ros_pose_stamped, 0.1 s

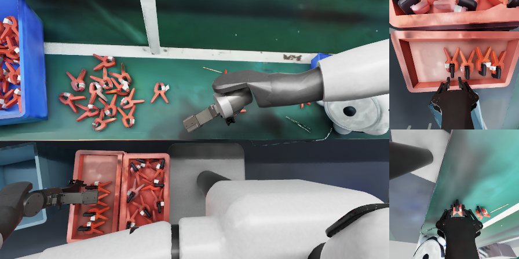R 289 20 48, 7 -16 -98, 89 45 -1, 26. L 19 553 -125, -3 -17 -99, -100 6 2, 25. Camera 150 195 718, 13 -10 -99, -2 -99 10
right_pose: {position: {x: 0.2889, y: 0.0198, z: 0.0479}, orientation: {x: 0.524, y: 0.847, z: -0.051, w: 0.073}}
right_gripper: {position: 0.0256}
left_pose: {position: {x: 0.0192, y: 0.5526, z: -0.1246}, orientation: {x: 0.682, y: -0.726, z: 0.053, w: 0.068}}
left_gripper: {position: 0.0254}

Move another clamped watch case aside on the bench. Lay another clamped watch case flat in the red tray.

right_pose: {position: {x: 0.2925, y: 0.0158, z: 0.0681}, orientation: {x: 0.524, y: 0.847, z: -0.049, w: 0.074}}
right_gripper: {position: 0.0259}
left_pose: {position: {x: 0.0293, y: 0.5423, z: -0.0926}, orientation: {x: 0.700, y: -0.705, z: 0.061, w: 0.097}}
left_gripper: {position: 0.0263}
